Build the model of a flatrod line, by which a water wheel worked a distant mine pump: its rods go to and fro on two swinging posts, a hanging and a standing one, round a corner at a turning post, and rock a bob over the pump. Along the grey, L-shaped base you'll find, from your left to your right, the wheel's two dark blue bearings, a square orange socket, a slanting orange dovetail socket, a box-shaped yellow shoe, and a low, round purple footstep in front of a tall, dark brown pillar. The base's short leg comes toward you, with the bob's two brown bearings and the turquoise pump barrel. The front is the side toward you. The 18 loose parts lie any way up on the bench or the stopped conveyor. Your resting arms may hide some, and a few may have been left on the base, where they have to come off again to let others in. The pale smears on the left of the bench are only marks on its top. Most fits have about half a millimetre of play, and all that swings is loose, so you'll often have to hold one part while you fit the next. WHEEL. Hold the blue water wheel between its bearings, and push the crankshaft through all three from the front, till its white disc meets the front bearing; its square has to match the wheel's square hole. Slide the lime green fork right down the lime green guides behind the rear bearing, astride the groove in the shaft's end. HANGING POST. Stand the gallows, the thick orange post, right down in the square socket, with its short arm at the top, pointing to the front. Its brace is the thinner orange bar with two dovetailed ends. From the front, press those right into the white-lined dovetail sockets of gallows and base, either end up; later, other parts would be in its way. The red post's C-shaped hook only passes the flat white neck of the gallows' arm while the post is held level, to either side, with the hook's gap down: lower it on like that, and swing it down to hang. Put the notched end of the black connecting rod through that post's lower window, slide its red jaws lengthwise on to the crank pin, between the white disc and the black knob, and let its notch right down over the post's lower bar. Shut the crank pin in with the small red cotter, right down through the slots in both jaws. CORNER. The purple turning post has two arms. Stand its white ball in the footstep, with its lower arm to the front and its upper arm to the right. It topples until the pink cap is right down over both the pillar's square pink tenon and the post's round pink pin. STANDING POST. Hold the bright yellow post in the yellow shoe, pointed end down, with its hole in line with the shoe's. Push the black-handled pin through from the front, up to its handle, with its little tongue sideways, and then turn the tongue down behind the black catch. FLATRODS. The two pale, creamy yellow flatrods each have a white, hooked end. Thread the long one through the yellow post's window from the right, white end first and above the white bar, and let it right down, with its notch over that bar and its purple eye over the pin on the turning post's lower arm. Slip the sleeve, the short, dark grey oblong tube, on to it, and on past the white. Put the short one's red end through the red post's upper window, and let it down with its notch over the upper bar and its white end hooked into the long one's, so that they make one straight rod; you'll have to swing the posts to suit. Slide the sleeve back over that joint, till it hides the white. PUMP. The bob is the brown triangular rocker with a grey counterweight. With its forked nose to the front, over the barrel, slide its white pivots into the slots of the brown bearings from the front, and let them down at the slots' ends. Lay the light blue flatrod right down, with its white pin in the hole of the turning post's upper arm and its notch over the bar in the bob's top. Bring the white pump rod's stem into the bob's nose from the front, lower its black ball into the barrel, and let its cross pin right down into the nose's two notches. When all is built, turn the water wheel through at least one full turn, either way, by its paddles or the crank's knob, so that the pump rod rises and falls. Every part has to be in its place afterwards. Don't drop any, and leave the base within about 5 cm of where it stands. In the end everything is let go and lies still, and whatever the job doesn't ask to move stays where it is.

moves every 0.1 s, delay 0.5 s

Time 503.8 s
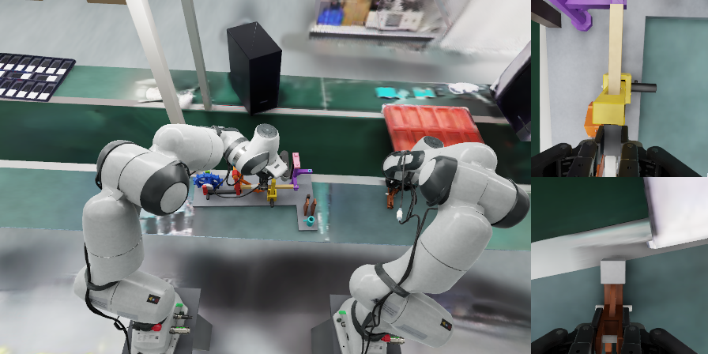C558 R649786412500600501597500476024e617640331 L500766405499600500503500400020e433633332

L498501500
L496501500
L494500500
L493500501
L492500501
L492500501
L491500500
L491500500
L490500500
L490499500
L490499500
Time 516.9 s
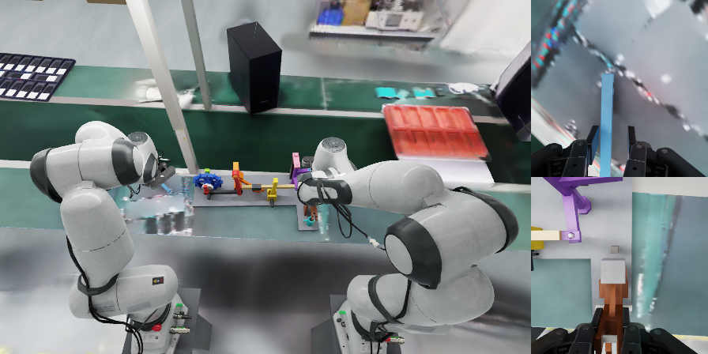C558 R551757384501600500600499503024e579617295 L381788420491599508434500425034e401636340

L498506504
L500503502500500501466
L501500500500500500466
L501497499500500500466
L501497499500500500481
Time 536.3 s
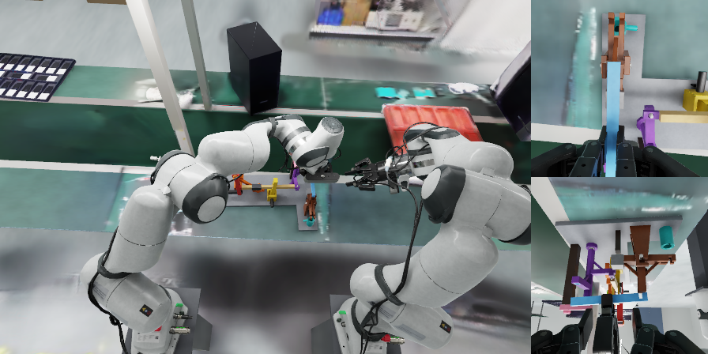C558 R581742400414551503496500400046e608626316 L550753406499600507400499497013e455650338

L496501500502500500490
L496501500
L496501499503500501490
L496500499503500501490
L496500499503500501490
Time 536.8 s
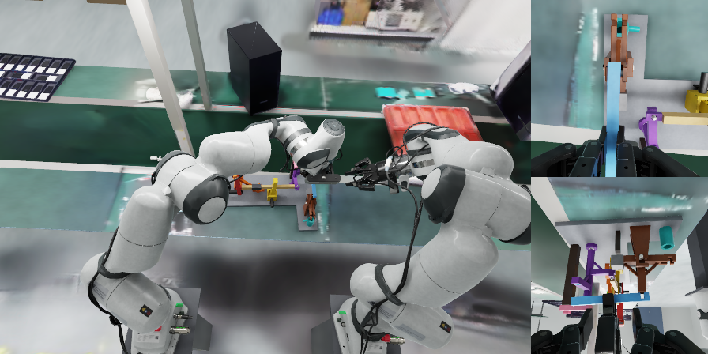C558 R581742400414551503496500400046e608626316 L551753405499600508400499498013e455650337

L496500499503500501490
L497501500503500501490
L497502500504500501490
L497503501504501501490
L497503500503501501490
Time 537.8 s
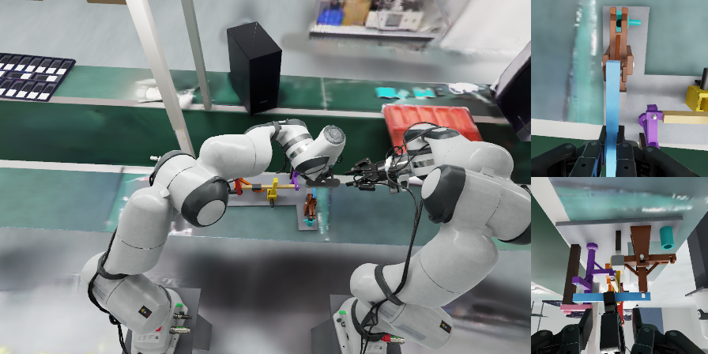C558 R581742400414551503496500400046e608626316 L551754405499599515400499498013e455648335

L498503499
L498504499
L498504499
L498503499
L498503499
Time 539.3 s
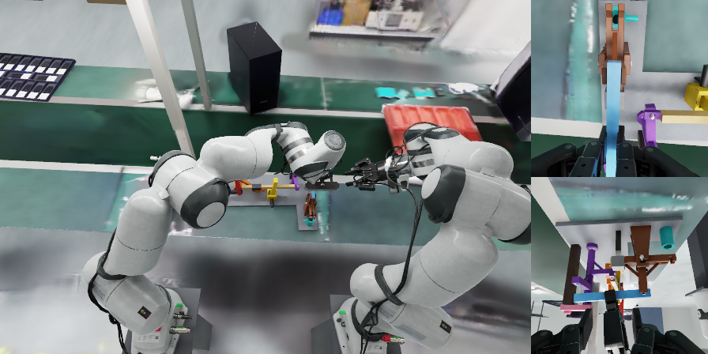C558 R581742400414551503496500400046e608626316 L550755405498598519400498498013e455647334

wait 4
L500497500
L499495500
L499495500
L499495500
L499495500
L499495500
L500496500
L500497501502500499490
L500498502503500499490
L501499503504500499490
L501500503505500499490
L502501503507500499490
L502501502506501499490
L503501500505501500490
L503500499504501500490
L503499500504501500490
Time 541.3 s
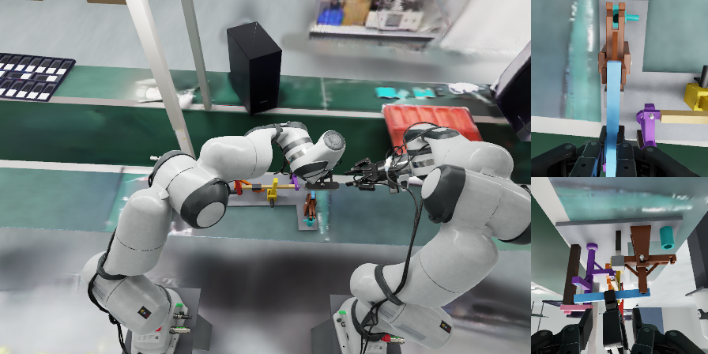C558 R581742400414551503496500400046e608626316 L550755406498598519400499497013e455646334

L503499500504501499490
L503499500504501499490
L502499499503501499490
L501499498
hold
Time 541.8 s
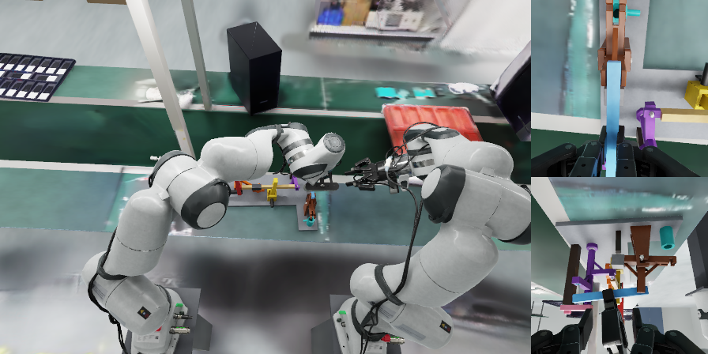C558 R581742400414551503496500400046e608626316 L550755406498598522400499496013e456646334

hold
hold
hold
hold
hold
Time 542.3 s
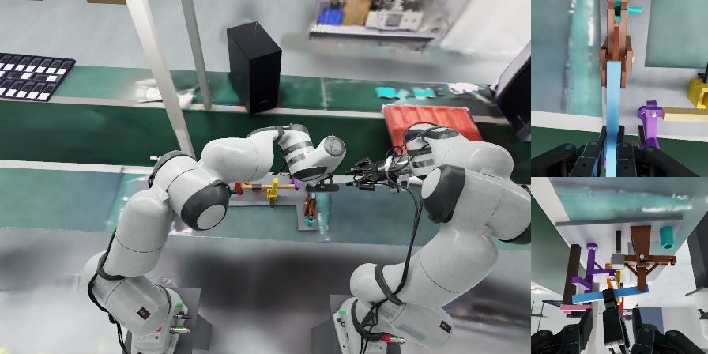C558 R581742400414551503496500400046e608626316 L550755406498597525400499497013e456646333

L501501501
L501501501499500500490
L501502501
L501502501498500500490
L501502501
L501503501497500500490
L501503501496500500490
L501503501496500500490
L502503500495501500490
L503504499495501500490
L503504499495501500490
L502504500496501500490
L502503500497501500490
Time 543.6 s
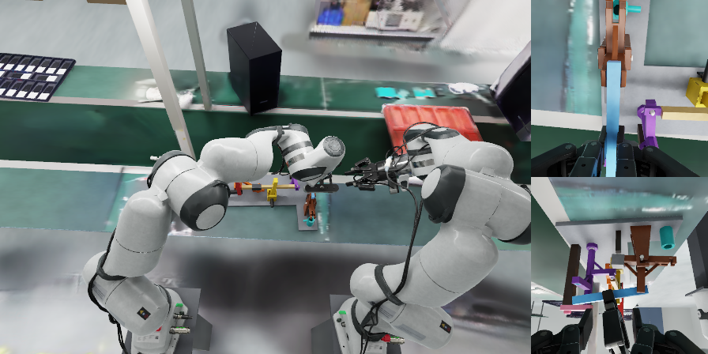C558 R581742400414551503496500400046e608626316 L550755406498597525400499497013e456645332

L502503499
L502502499497500500490
L502502499
L501502500497500500490
L501502500497500500490
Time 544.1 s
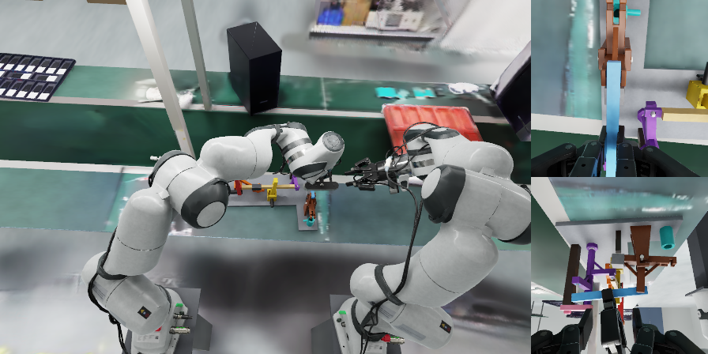C558 R581742400414551503496500400046e608626316 L550755407499598520400499497013e455647334

L501503500496500500490
L501503501496500499490
L501503501496500499490
L501503501496500499490
L501503500497500500490
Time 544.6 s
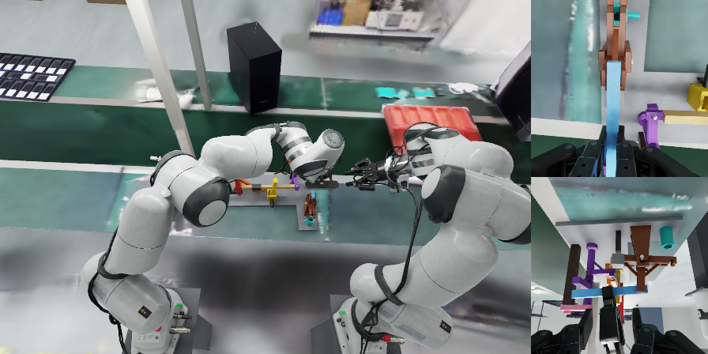C558 R581742400414551503496500400046e608626316 L550757406498599517400499497013e456648336

L501503500497500500490
L501502500
hold
hold
hold
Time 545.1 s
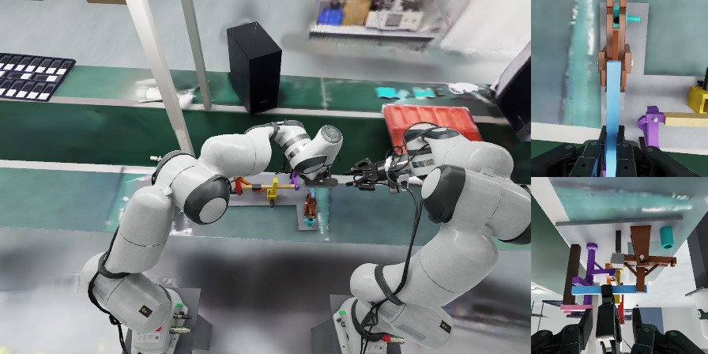C558 R581742400414551503496500400046e608626316 L550758407499599512400499497013e456650337

hold
hold
L500500499500500500522
L500500500500500500522
L500500500500500500522
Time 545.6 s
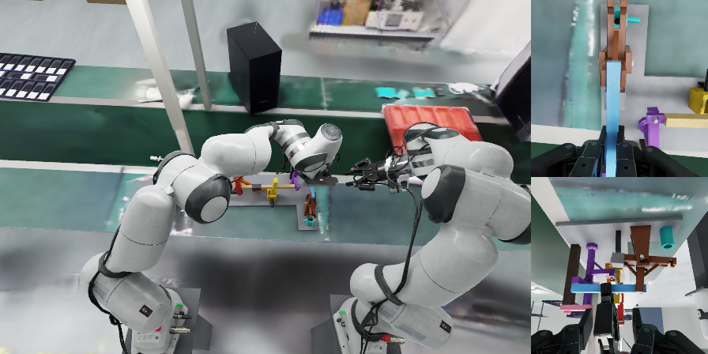C558 R581742400414551503496500400046e608626316 L550758407499600510400499497013e456652338

L500500500500500500513
hold
hold
hold
hold
hold
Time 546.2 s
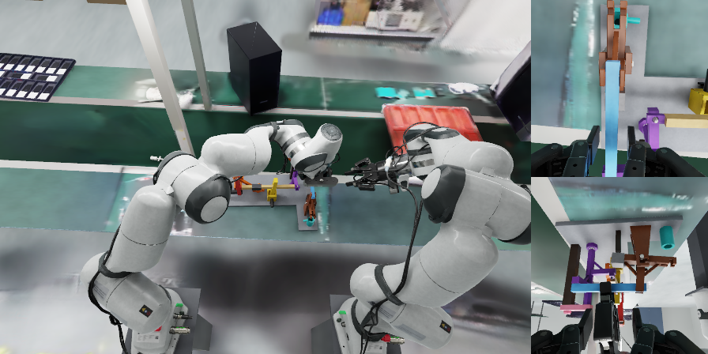C558 R581742400414551503496500400046e608626316 L550758407499600509400499497034e456652338

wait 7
L500496499
L500493499
L500487499
L499482498
L496472495
L492463493500499501500
R496491495504497498500 L472457483500495501500
R491483491507496497500 L454453474500492501500
R471468479515491494500 L430456467499489501500
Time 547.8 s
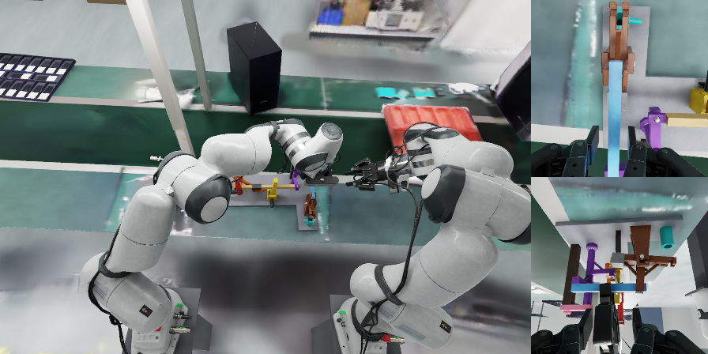C558 R581742400414551503496500400046e608626316 L551757407499600509400500497034e456651338

R453457466522487491500 L410459462499486502500
R434453454527486489500 L396466463500484502500
R423453448530487489500 L391472466502483502500
R418460446531488490500 L389480469502482501500
R419468447532489490500 L389485472502482501500
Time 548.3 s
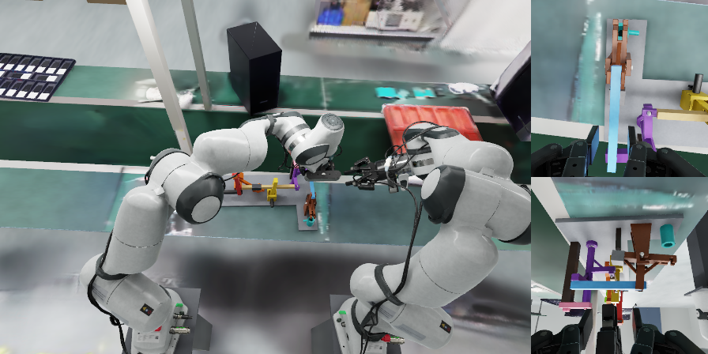C558 R580740400414551503498502400046e605625314 L548745404501600507400501494034e451644334

R425477452531491492500 L389490477503483500500
R431482458530492494500 L390492482503483500500
R450489469524494495500 L390495487503483500500
R466494479519496497500 L391497489503483500500
R485497490514499498500 L394499492503483499500
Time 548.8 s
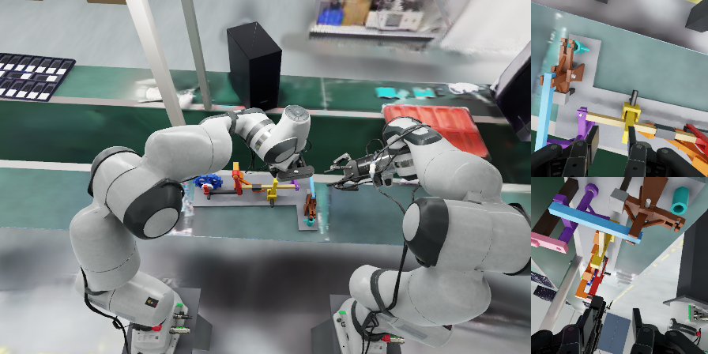C558 R554723387416555500520531407046e588616293 L517733394499600501403499477034e434625318

R497499498510501500500 L396501494503482499500
R502501501507503500500 L398504497503482499500
R503501503506503501500 L400506500503482499500
R503500503506503501500 L402509503503482498500
R503500502506502500500 L404511505503482498500
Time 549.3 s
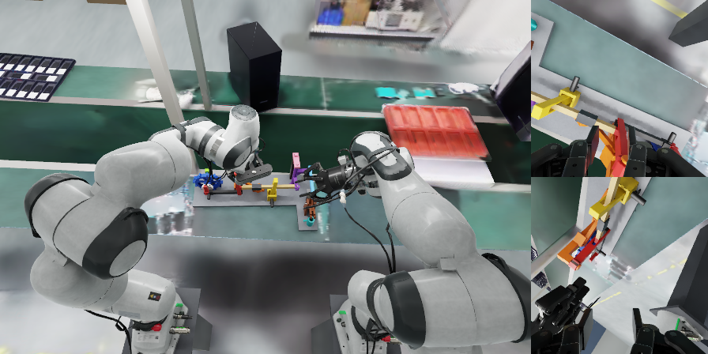C558 R529716373419559505534552422046e573617268 L480731389498600499410498458034e422616297

R502500501504502500500 L406514509503482499500
R501498499503501500500 L407517512503482499500
R500497499 L409520517502482500500
R500498499 L410525523502482501500
L413532531501482502500
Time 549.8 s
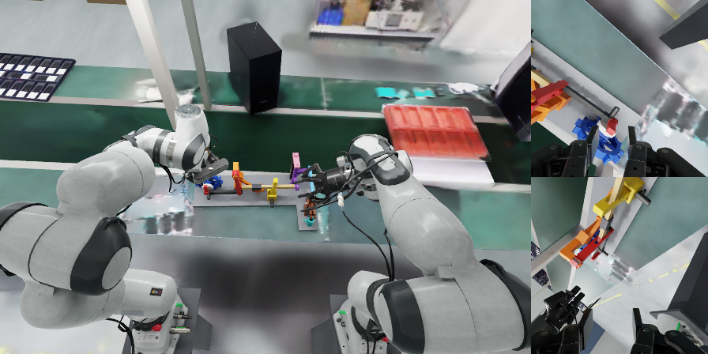C558 R529717373419558507533556424046e572617265 L443734391499600497421498439034e416615288

L416536539500482502500
L421541548499482502500
L425544555499482502500
L434549564499482502500
L442551570500481502500
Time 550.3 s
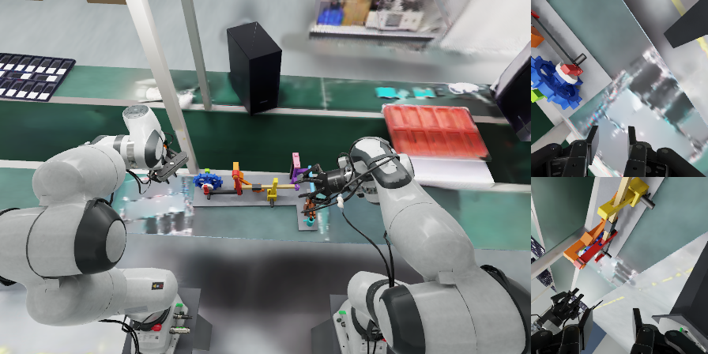C558 R529716373419558510532558425046e572618263 L409739396503600499438501422034e412615292

L457554577500481501500
L467555581500481501500
L481554585500482501500
L490553587501483502500
L502548582500485501500
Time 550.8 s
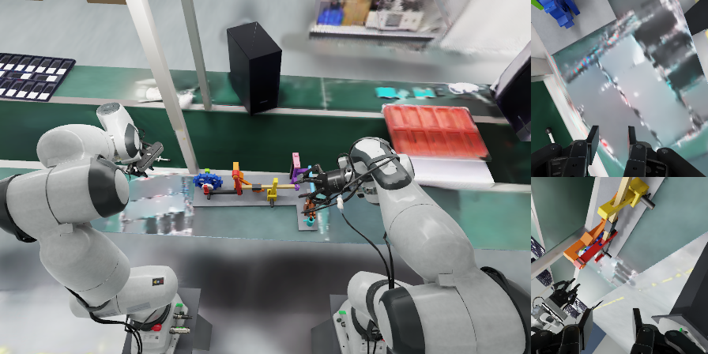C558 R529716373419558510532558426046e572618262 L382753412503600499456501410034e406621316

L510543576500487501500
L510531559500490501500
L508521545500492502500
L502509527500494502500
L497501514500495502500
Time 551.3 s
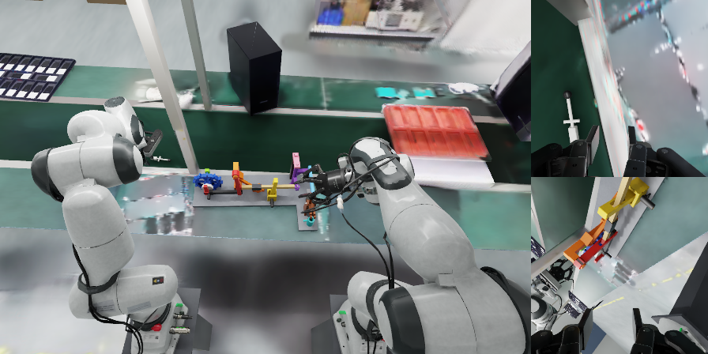C558 R529716373419558510532558426046e572618262 L373772440503600500474501403034e400640344

L495496506500496502500
L494494502500496502500
L494495500499496502500
L495496499499496502500
L495497499500497502500
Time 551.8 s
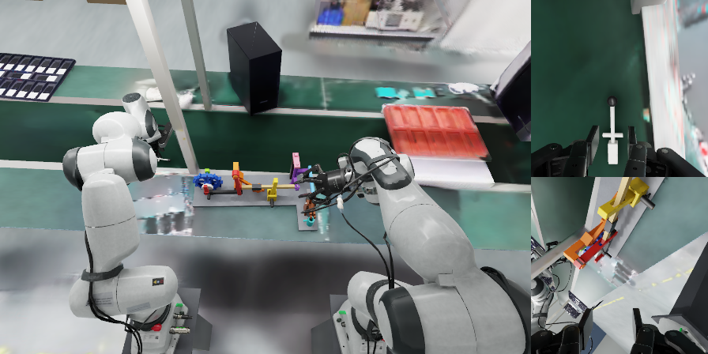C558 R529716373419558510532558426046e572618262 L378784458504600500482501402034e400658357

R500498501 L496498499
R500498501 L498498499
R500498501
hold
hold
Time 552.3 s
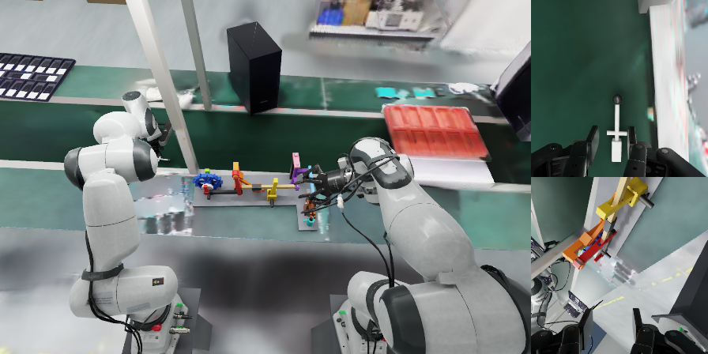C558 R529717373419558510532558425046e572618263 L377784460504600500484501401034e400659358

hold
hold
hold
hold
hold
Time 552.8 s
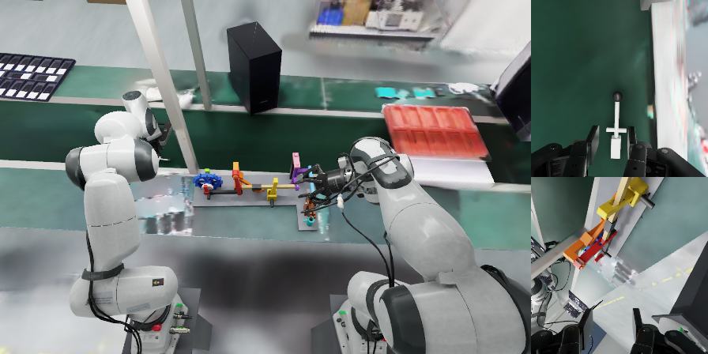C558 R529717373419558510532558425046e572618263 L377783460502600500485500401034e401659358

hold
L500500498
L500500498
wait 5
L501509500499501499494
L501517500499501498494
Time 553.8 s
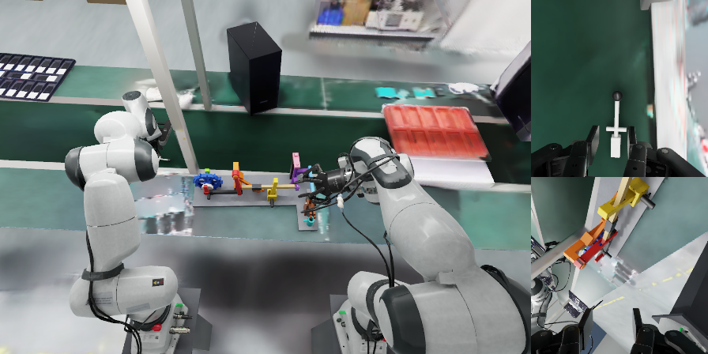C558 R529716373419558510532558425046e572618263 L376783460502600501486501401034e401659357

L502530500499501498494
L502542502
L502544505
L501542506
L500529508
L498517511
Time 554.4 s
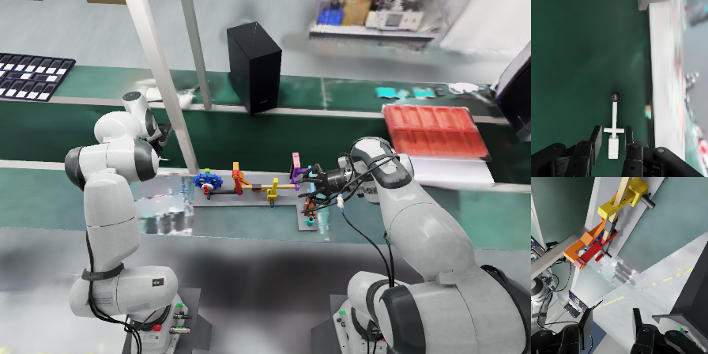C558 R529716373419558510532558425046e572618263 L377784459502600500486500401028e401659358

L498508512
L498504512
L498505510
L499506509
L498507508
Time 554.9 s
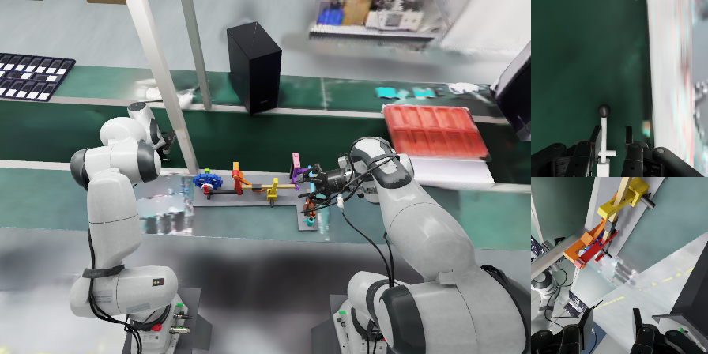C558 R529716373419558510532558425046e572618263 L378796457503600499485499401028e400664360

L498506506
L499503504500500499472
L501500501499500499472
L502498500499500499472
L502497499500500500487
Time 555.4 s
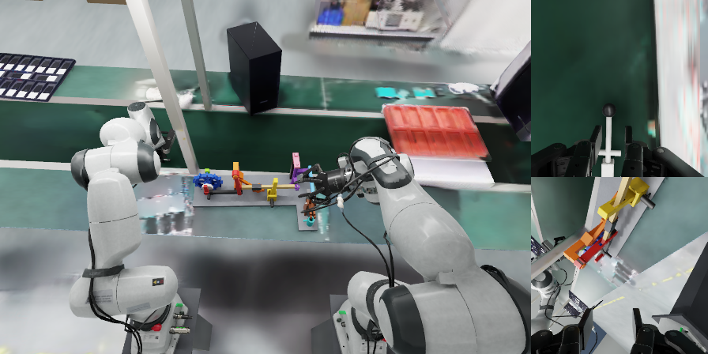C558 R529716373419558510532558425046e572618263 L378796458503600500486500401028e400665360

L501498499500500500494
L500499498500500500495
L500499498500500500495
L500499498
L500499498
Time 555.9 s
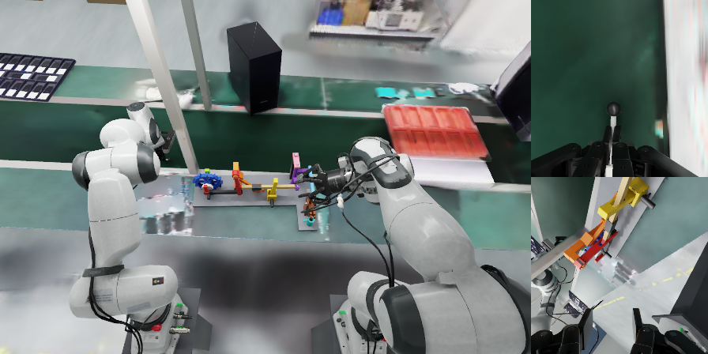C558 R529716373419558510532558425046e572618263 L377798460504600500485500401005e398668361

L500499498
L500499498
L500499498
L500499498
L500499498
L500499498
L500499498
L500498498
L500498499
L500498499
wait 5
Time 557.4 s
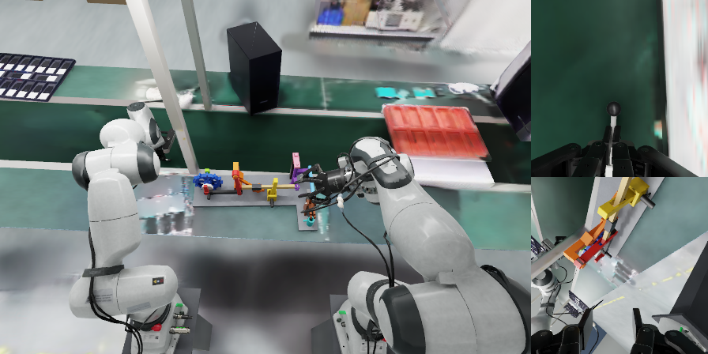C558 R529716373419558510532558425046e572618263 L377798460504600499485500401005e398668361

hold
L500500501500500500514
L500500501500500500511
L500500501500500500511
hold
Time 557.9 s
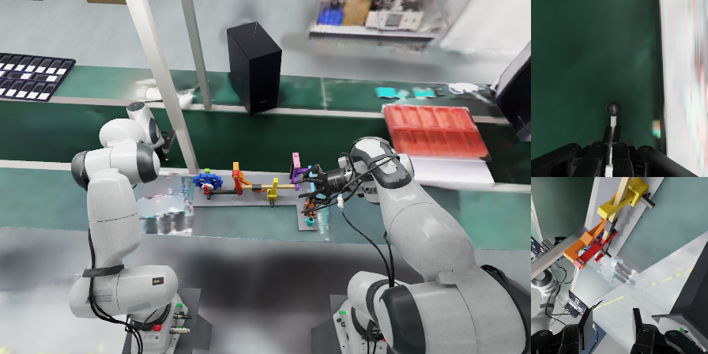C558 R529716373419558510532558425046e572618263 L377797459504600499485500401005e398667361

hold
hold
hold
hold
hold
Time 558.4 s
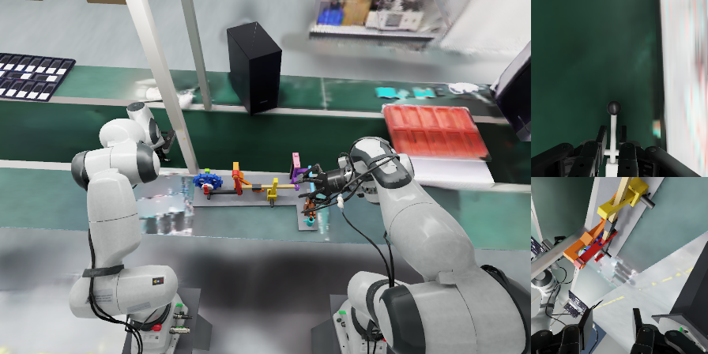C558 R529716373419558510532558425046e572618263 L377797459504600500485500401017e398667361

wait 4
L500502501
L500504501
L500504501
L500504501
L500504501
L500504501
L500504501500500500483
L500504501500500500483
L500503501500500500484
L500503502500500500495
L500503502500500500495
L500503502500500500495
L500503501
L500503501
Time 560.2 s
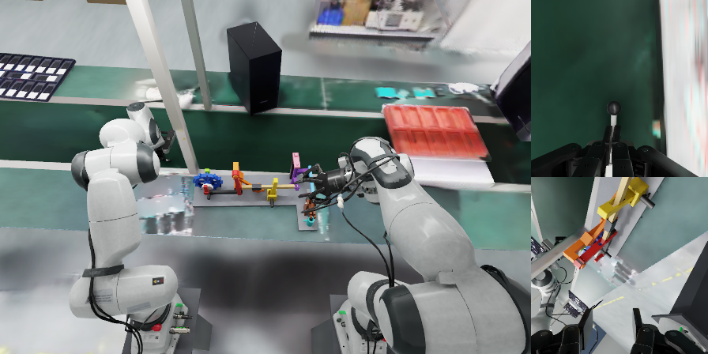C558 R529716373419558510532558425045e572618263 L377798459504600499485500401005e398668361

L500503500
L500503500
L500503500
L500503500
L500503499
L500503499
L501503499
L500503499
L500503499
L500503499
L500503499
L500503499
L500503499
L501503499
L501503499
L501496499
L501490498
L501484498
L501479498
L501479498
L501480497
L501482495
L501483494
L501483493
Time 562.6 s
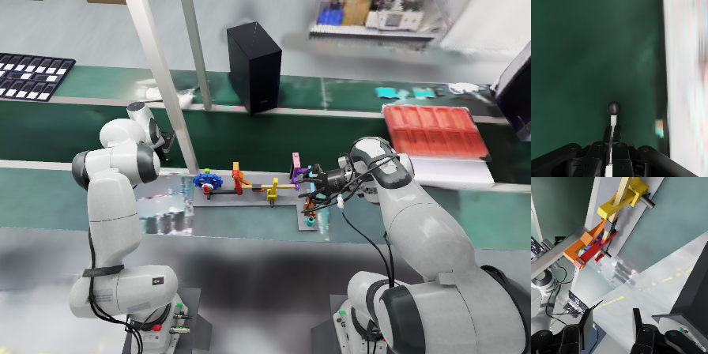C558 R529716373419558510532558425045e572618263 L377797460504600500485501401005e398668361

L501483493
L501484494
L501488494
L500494493
L500500493
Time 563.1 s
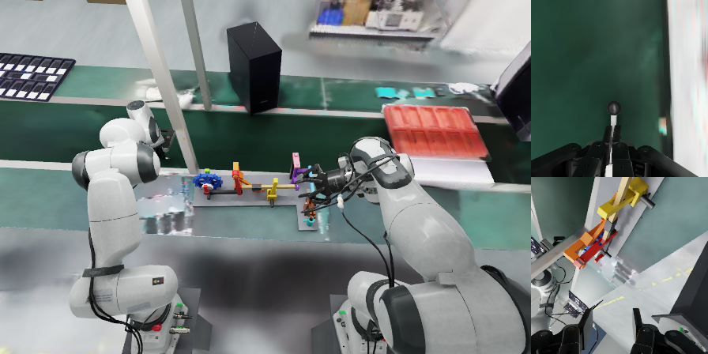C558 R529716373419558510532558425045e572618263 L377796461504600501485501401005e398668361

L500503495
L499503499
L499502502
L498501504
L498500504
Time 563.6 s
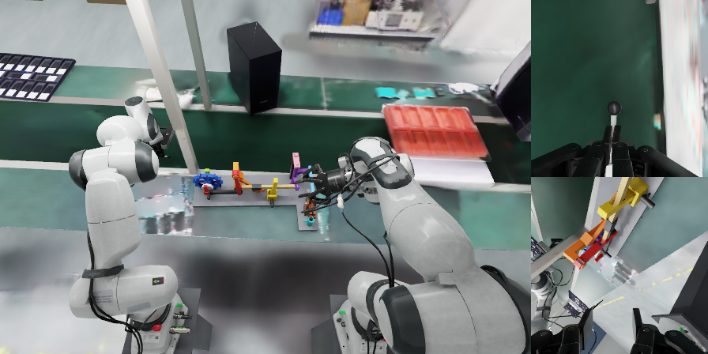C558 R529716373419558510532558425045e572618263 L377792460505600500485500401005e399665360

L499501504
L499501503
L499501502
hold
hold
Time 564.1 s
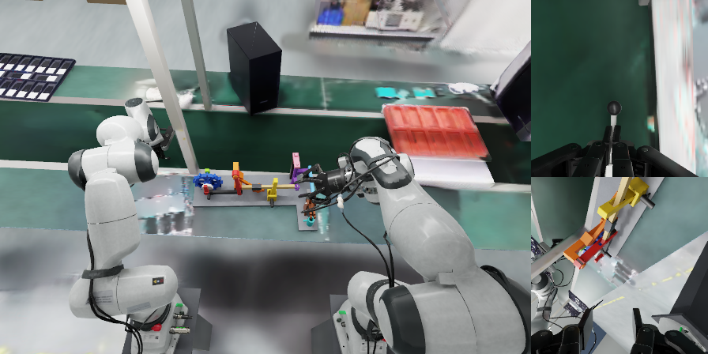C558 R529716373419558510532558425045e572618263 L378792459505600499485499401005e399664360

hold
hold
hold
hold
hold
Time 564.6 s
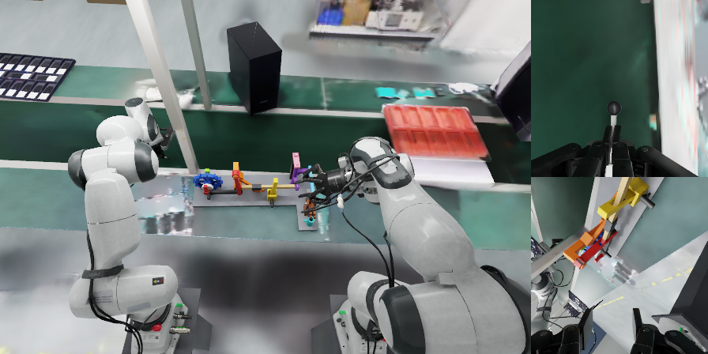C558 R529716373419558510532558425045e572618263 L377792459504600499485500401005e399664360

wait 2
L497496493
L493491485
L486476464
L481461444
L483445426
L487435413
L499430407
L509430405
L523433407
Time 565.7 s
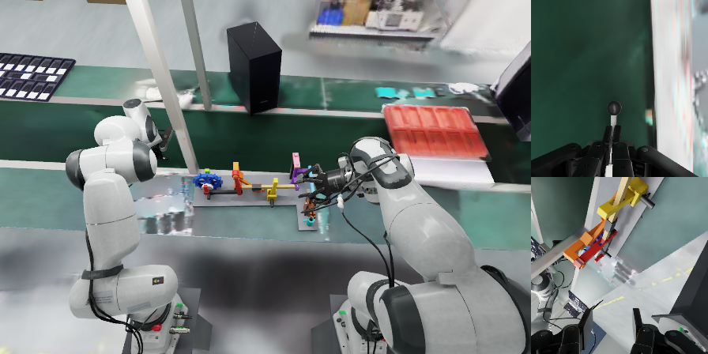C558 R529716373419558510532558425045e572618263 L374791457503600500486500401005e398661357

L532435410
L544439416
L552441421
L563445429
L570448434
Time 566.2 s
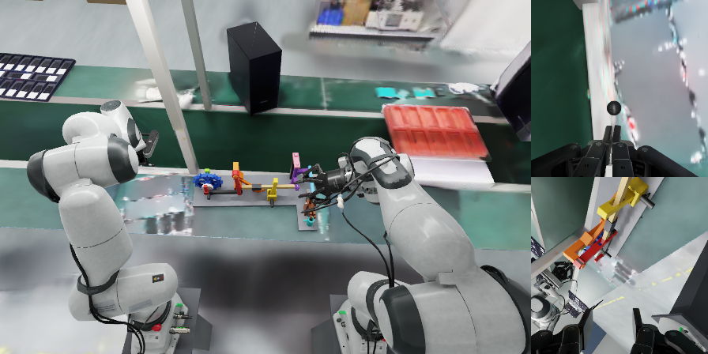C558 R529716373419558510532558425045e572618263 L370771432504600499487500401005e398637339

L571455443499498499495
L568461450499496499495
L571466456496486496495
L575468459493478493495
L583470464489469490495
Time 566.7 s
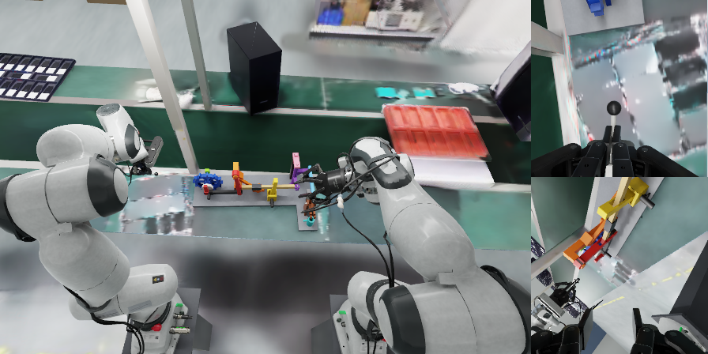C558 R529716373419558510532558425045e572618263 L387750408504600500485500401005e406619311

L588471468486465488495
L590474474482462488495
L591475479480461489495
L591477484477461491495
L591481488474462493495
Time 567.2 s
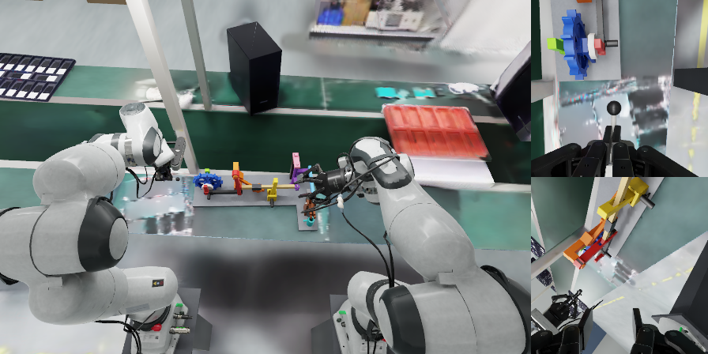C558 R529716373419558510532558425045e572618263 L414737394506600496500496400005e414615290

L591486493471463495495
L590490496468464496495
L590494499466466499495
L589496500464468501495
L590498502462470505495
